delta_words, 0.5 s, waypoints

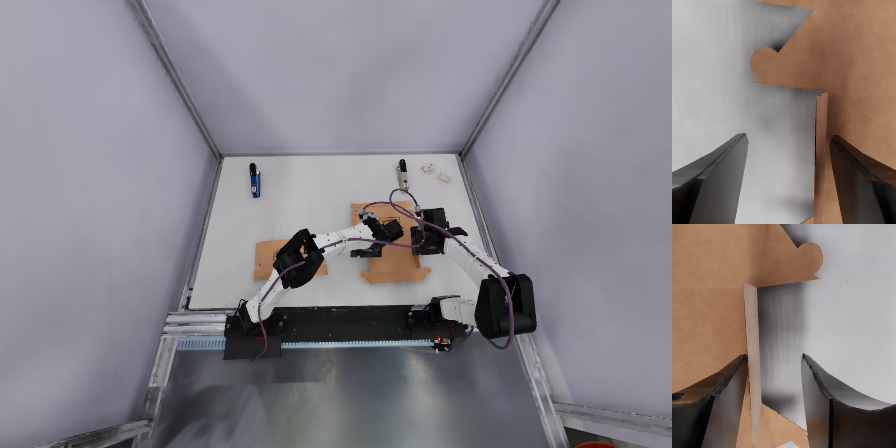R 311 905 391, -2 91 40, 100 -1 6, 40. L 98 921 388, -12 91 41, 99 11 6, 58. Camera 951, 0 87 49, 100 0 0

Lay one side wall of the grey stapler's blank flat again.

R left 8 up 8 away 3 tipaway 2 tipleft 2 open 1 L right 23 up 20 near 5 tipaway 2 ccw 1 tipright 6 close 14
